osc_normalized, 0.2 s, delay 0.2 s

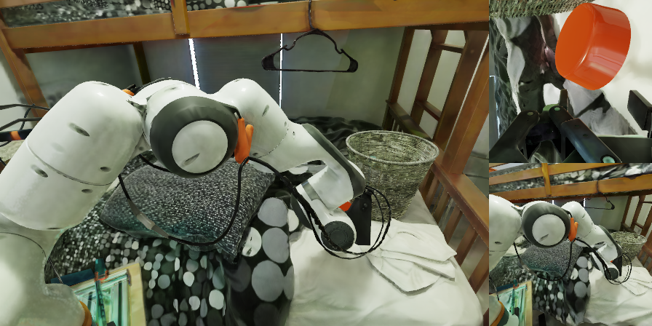R 749 133 91, 57 64 -52, -30 -42 -85, 64. Camera 241 -357 669, 33 81 -48, 91 -41 -6

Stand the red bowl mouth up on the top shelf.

[0.017, 0.001, -0.023, 0.104, 0.043, -0.089, -0.65]
